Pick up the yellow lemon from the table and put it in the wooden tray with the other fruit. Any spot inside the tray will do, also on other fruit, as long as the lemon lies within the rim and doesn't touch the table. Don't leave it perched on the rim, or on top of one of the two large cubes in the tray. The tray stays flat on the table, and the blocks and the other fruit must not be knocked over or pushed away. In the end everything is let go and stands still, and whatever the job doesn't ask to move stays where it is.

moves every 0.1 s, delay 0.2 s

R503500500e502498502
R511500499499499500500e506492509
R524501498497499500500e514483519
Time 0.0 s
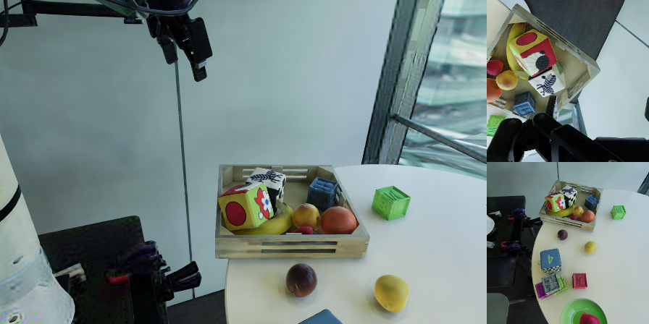C529 R476540401514595528435488575087e374475307

R539502496496498500500e524474529
R549505495495498500500e533471535
R558509490494497500500e541471538
R566515485493497501500e551472541
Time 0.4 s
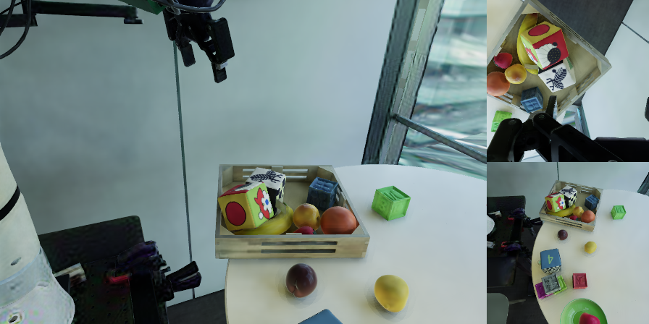C529 R487541399514596524433491574087e381468314

R573521479494497502500e560476541
R577528472494496502500e568482538
R576535465493496502500e572490532
R573542458493496502500e575498525
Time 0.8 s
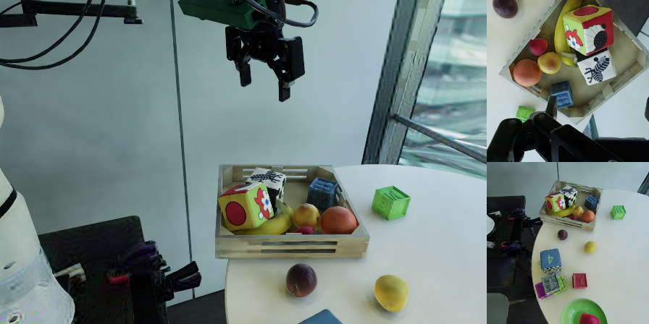C529 R515549392511598516430496572087e402459330

R570548452494495503500e576506519
R563552447494495503500e574512512
R555553446495496504500e569518506
R544552449495496503500e560521500
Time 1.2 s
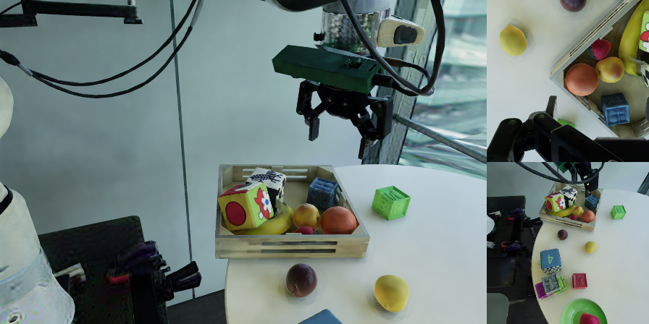C529 R544568373507599507426500567087e432458340

R535548452497496503500e551522495
R525540460497497503500e539520495
R516529471498498502500e528516496
R510516483e515509497
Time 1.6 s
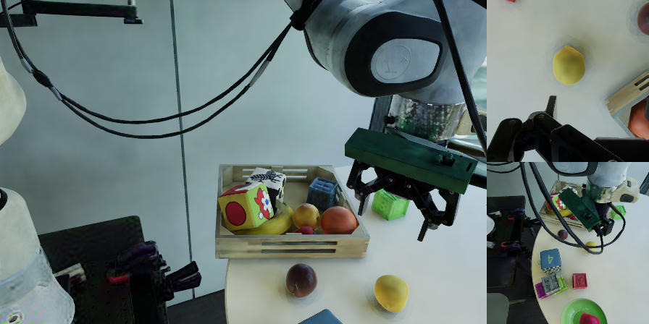C529 R561589352502600502422500563087e456466340

R503505494e505503499
hold
hold
hold
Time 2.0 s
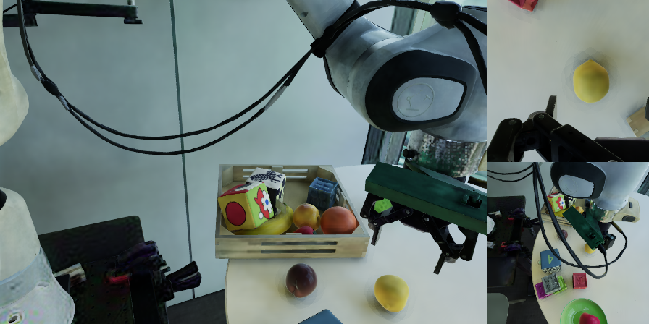C529 R565596346500600500422500562087e462470339

hold
R500512501
R501525503
R503534503
R503533502
R502516501
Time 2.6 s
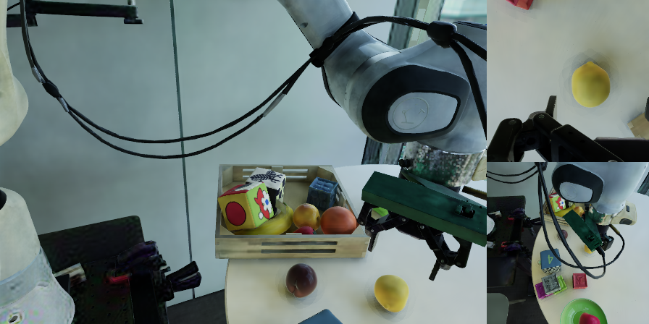C529 R564602347500600500421500562087e465472339

R502513501
R501515501
R501521501
R502514501
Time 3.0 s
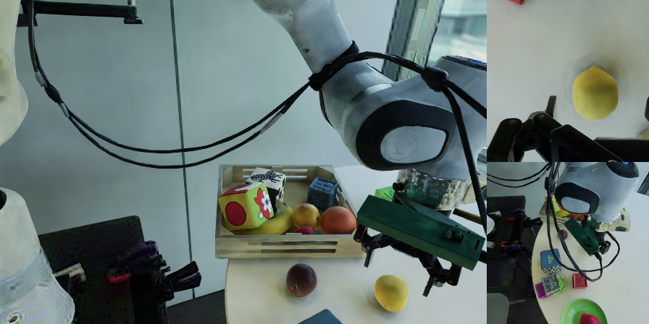C529 R565610347500600500421500562087e469475340

R502507501
R501506501
R500510501
R501510501
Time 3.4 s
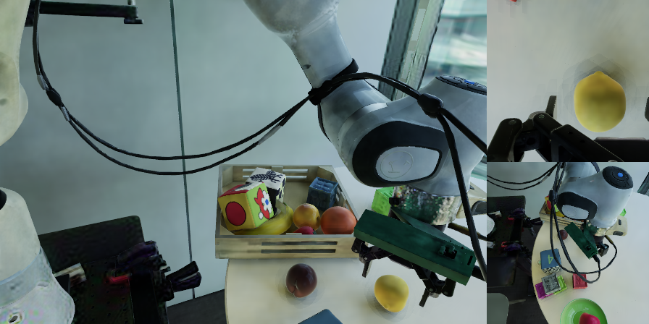C529 R565615347500600500421500562087e472478340

R502508501
R502507501
R501508501
R501506501
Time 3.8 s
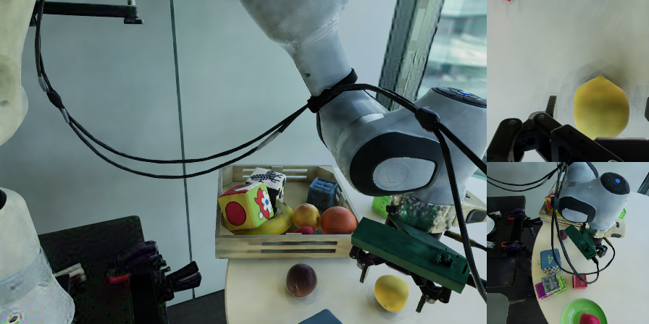C529 R565619347500600500421500562087e474479340

R501503501
hold
hold
hold
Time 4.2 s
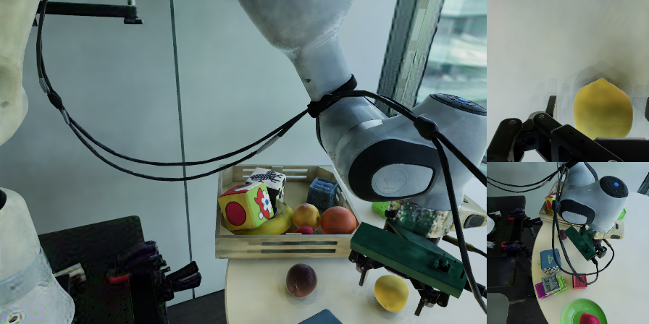C529 R565620347500600500421500562087e475480340

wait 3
R500500500500500501460
R500500500500500501460
R500500500500500500460
R500500500500500500460
R499500500500500500460
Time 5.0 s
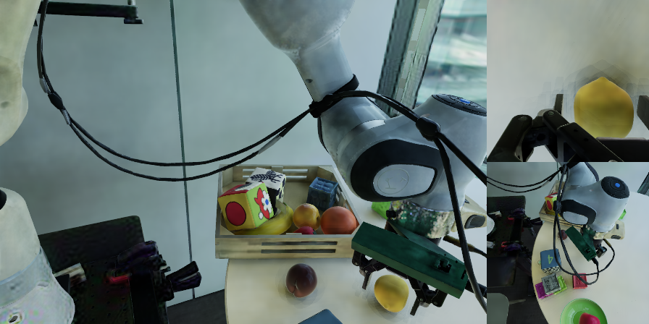C529 R565620347500600500422500562070e475480340

R500499500500500500460
R500499500500500500460
R500499500500500500460
R500488500500500500460
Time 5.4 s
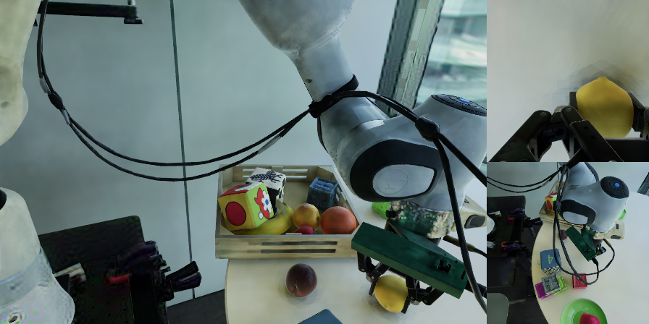C529 R565621347500600500422500562050e475480340

R499477500
R498460501
R497453503
R495448510500496500490
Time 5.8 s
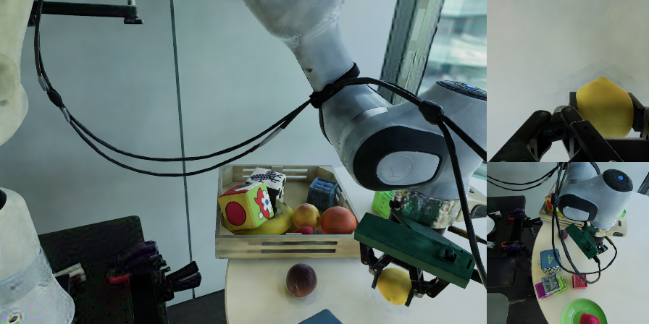C529 R565614347500600500421500562050e471477340

R493447516499493500490
R490459522499492501490
R489472524499492501490
R490486528500492500490
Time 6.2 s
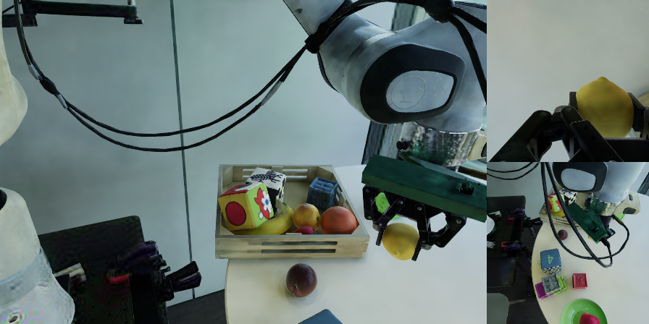C529 R563593352500600500417500556050e461469340

R489489529500492500490
R487490530500492500490
R488492530499492500490
R488495531499491500490
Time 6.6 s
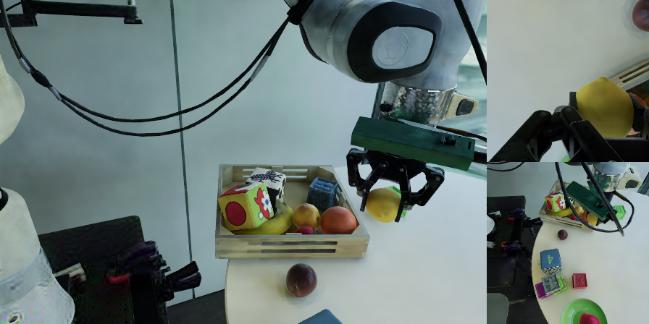C529 R559586364500600501411499546050e455466342

R488497532500491500490
R488497531500491500490
R488498531500491500490
R488499532500491500490
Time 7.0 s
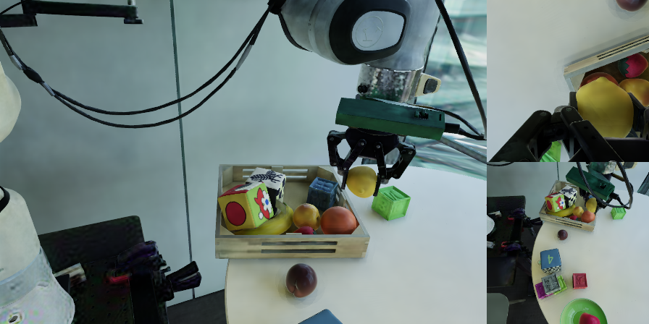C529 R554584378500600500406499533050e452465345

R489500531500491499490
R489500530499491499490
R488501531499491499490
R488502533500491500490
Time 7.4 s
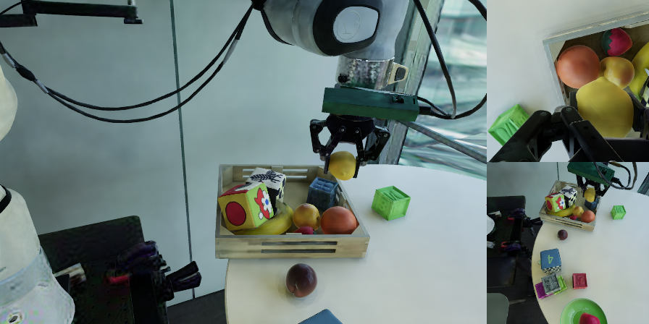C529 R548583391500600501402500520050e451465348

R490503532500492500490
R491504531500492500490
R490505532500492500490
R490506532500493500490
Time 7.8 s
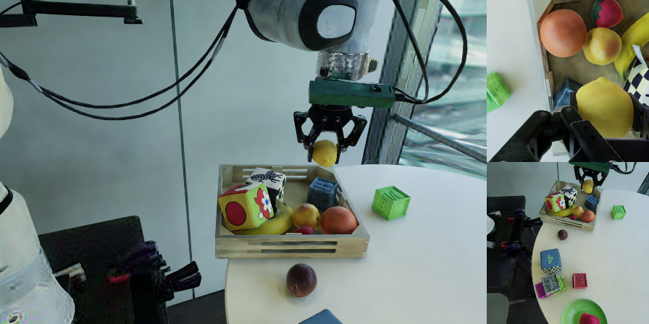C529 R543584405500600500400500506050e451465351

R491508532499494499490
R496506518499497499490
R496506516500497500490
R497506515500497500490
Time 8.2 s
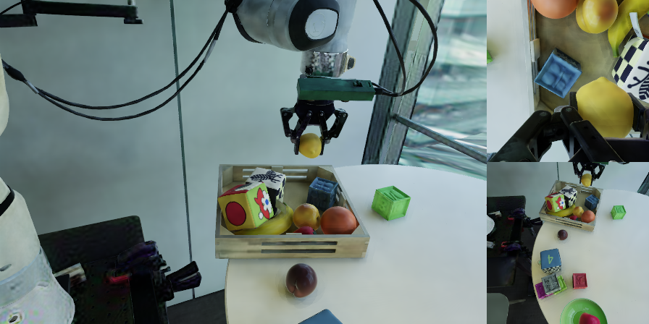C529 R538587418500600500400500496050e453467354

R494509521500497500490
R497506513
R500505506
R500505506
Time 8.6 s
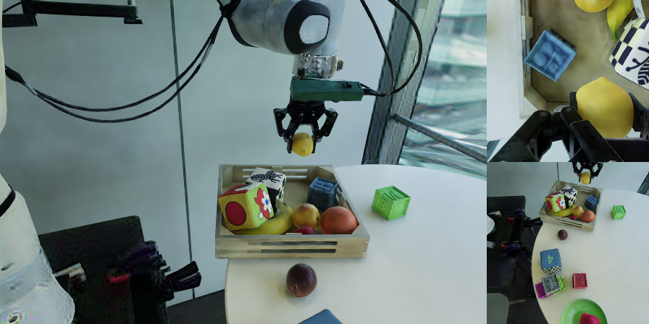C529 R536589424499600500400499492050e455469357

R498508509
R499506508
R500504506500499499490
R500504506
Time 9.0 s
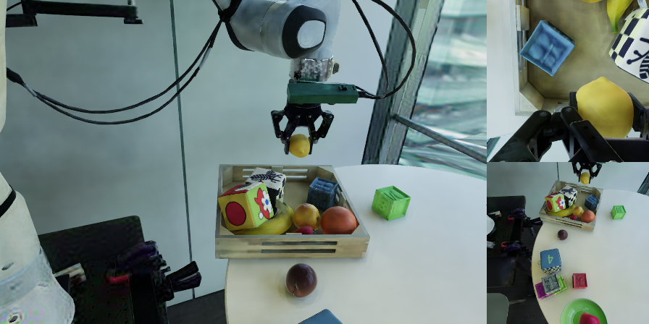C529 R535592427499600500400499492050e456470358

R499506507
R500506506
R501503504
hold
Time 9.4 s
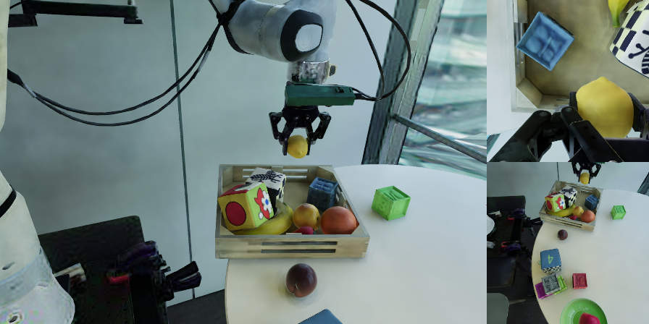C529 R534593429500600500400500491050e456471359

hold
hold
R502512500
R503524499
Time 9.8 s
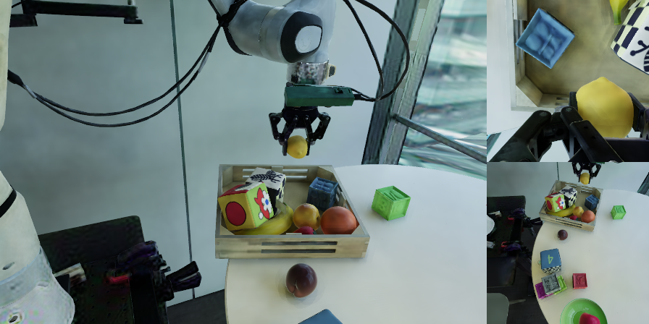C529 R534594430500600500400500491050e457471360

R503533499
R502532500
R500515501
R500513500
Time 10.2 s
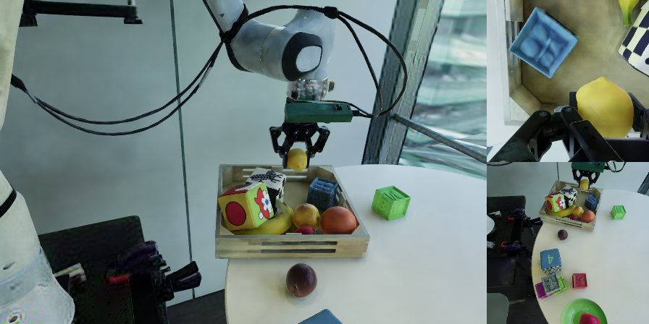C529 R535604429500600500400500491050e461474361

R501514499
R500520499
R500513501
R501507500
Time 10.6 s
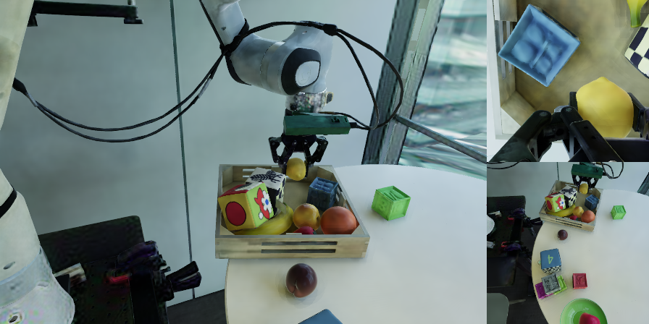C529 R535610429500600500400500491050e464477363

R501506500
R500509499
R500509501
R501507500
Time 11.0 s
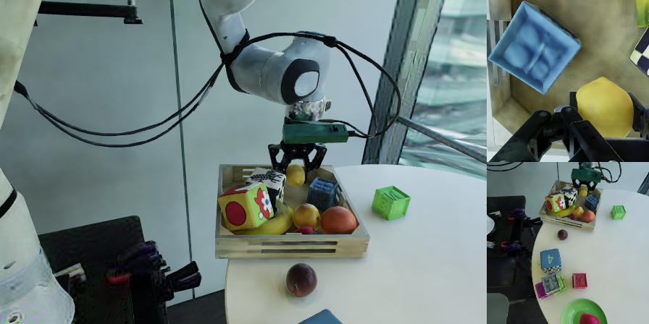C529 R535614429500600500400500491050e466479364

R501507500
R501508500
R501505501
R501502501
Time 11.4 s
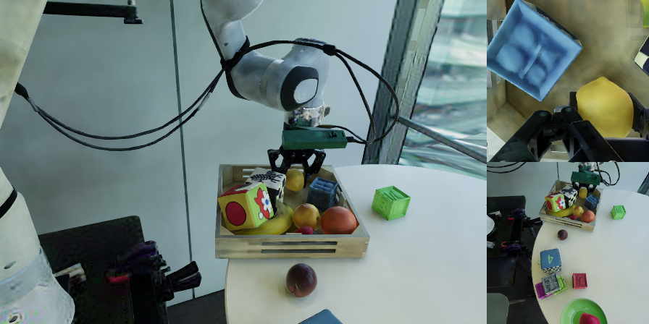C529 R535617429500600500400500491050e467480365

hold
hold
hold
R500500500500500500515
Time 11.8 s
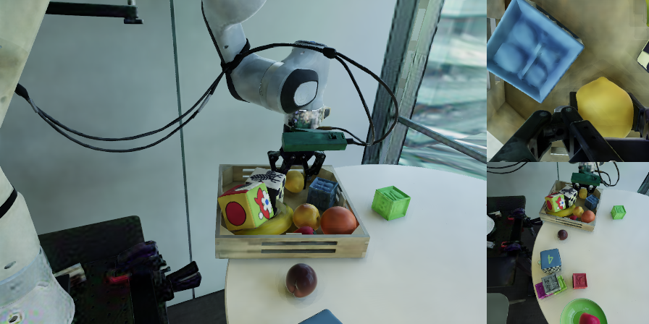C529 R535618429500600500400500491050e467481365

R500500500500500500515
R500500500500500500515
R500500500500500500510
R500490500
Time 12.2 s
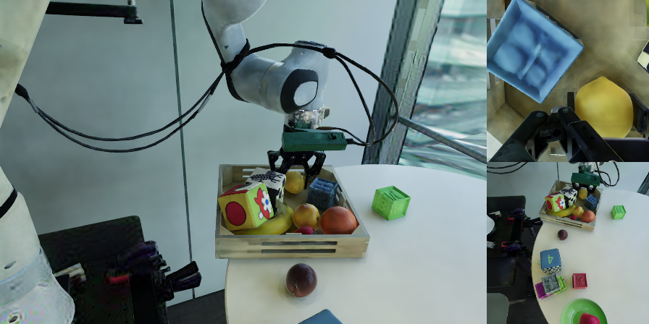C529 R535618429500600500400500491059e467481365

R500480500
R499463499
R497455499
R497450498
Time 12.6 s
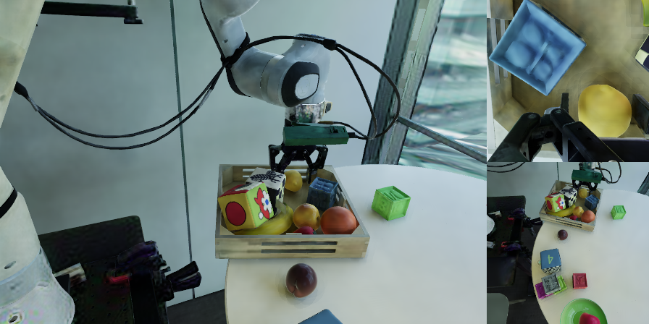C529 R536613430501600500400501491065e465479364

R497450499
R498457500
R498463500
R498483499
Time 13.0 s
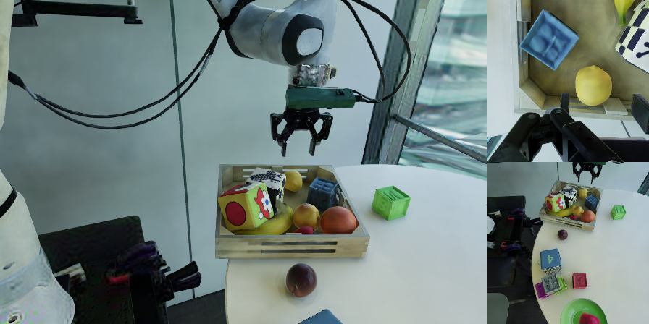C529 R535592430501600500400501491065e457471360

R498495499
R499503500
hold
hold
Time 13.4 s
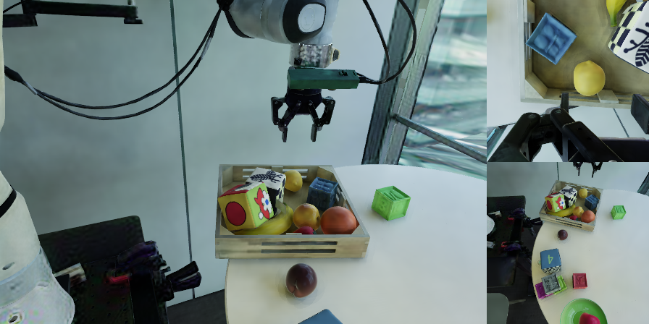C529 R535586429500600500400500491065e454469358

hold
hold
hold
hold
